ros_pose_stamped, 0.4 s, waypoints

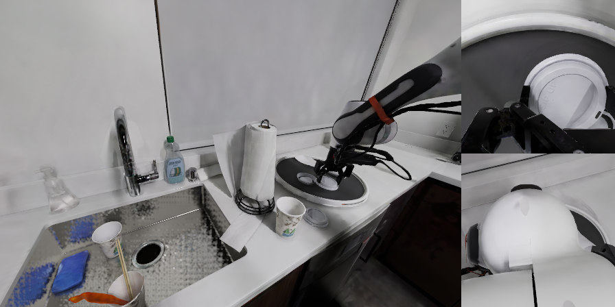R 534 -86 74, 2 2 -100, 45 89 2, 77. Camera 143 555 473, 83 -36 -42, -38 -92 5
pose: {position: {x: 0.5343, y: -0.0865, z: 0.0742}, orientation: {x: 0.230, y: 0.973, z: 0.010, w: 0.009}}
gripper: {position: 0.0774}

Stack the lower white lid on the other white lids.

pose: {position: {x: 0.5230, y: -0.0825, z: 0.0823}, orientation: {x: 0.234, y: 0.972, z: -0.002, w: -0.002}}
gripper: {position: 0.0652}
